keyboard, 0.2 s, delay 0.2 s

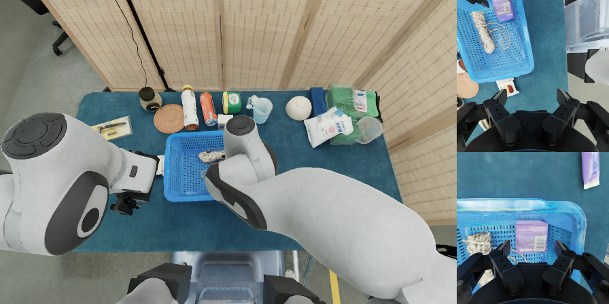R 30 772 200, 2 99 -13, 4 -13 -99, 78. L -233 549 113, -1 100 1, -14 1 -99, 85. Camera 858, -1 93 36, 100 1 0

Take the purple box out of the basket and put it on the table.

-
